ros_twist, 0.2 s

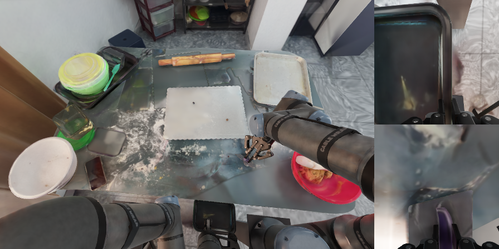R 299 -213 49, -56 40 -73, -72 -67 19, 19. L 0 -45 -46, 17 0 -98, -98 0 -17, 12. Camera 70 4 773, 47 9 -88, 9 -99 -5

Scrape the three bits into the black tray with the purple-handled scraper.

right_twist: {linear: {x: -0.037, y: 0.032, z: 0.003}, angular: {x: 0.00, y: -0.01, z: 0.05}}
right_gripper: {position: 0.000}
left_twist: {linear: {x: 0.000, y: 0.000, z: 0.000}, angular: {x: 0.00, y: 0.00, z: 0.00}}
left_gripper: {position: 0.000}
